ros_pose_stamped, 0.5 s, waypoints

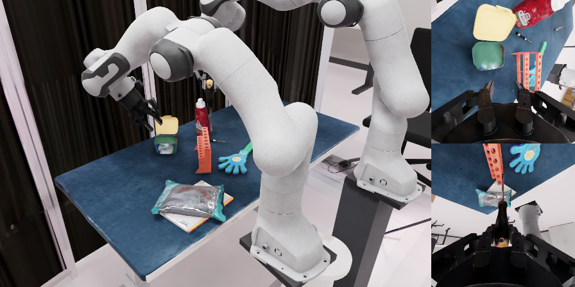R 452 148 314, -59 47 -65, -63 -77 2, 26. L 611 299 149, -37 -47 -80, -50 -63 59, 40. Camera -463 809 735, 69 -52 -50, -60 -80 0
right_pose: {position: {x: 0.4525, y: 0.1482, z: 0.3144}, orientation: {x: -0.855, y: 0.310, z: 0.394, w: 0.133}}
right_gripper: {position: 0.0261}
left_pose: {position: {x: 0.6115, y: 0.2992, z: 0.1487}, orientation: {x: 0.896, y: -0.314, z: -0.102, w: 0.296}}
left_gripper: {position: 0.0396}

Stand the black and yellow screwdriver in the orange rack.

right_pose: {position: {x: 0.4586, y: 0.1626, z: 0.2987}, orientation: {x: -0.852, y: 0.300, z: 0.405, w: 0.143}}
right_gripper: {position: 0.0001}
left_pose: {position: {x: 0.6113, y: 0.2991, z: 0.1486}, orientation: {x: 0.896, y: -0.314, z: -0.102, w: 0.296}}
